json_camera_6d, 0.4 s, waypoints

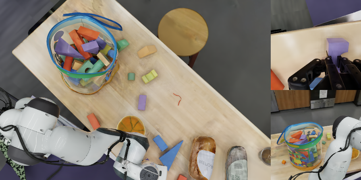R 44 376 1362, -1 19 98, -60 -78 14, 15. Camera 1436, -1 -17 -99
{"arm": {"position": [0.044, 0.376, 1.362], "rotation": [-0.798, 0.590, -0.125, -0.603, -0.785, 0.143], "gripper": 0.015}}

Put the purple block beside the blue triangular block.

{"arm": {"position": [0.053, 0.376, 1.366], "rotation": [-0.803, 0.588, -0.095, -0.596, -0.790, 0.146], "gripper": 0.005}}
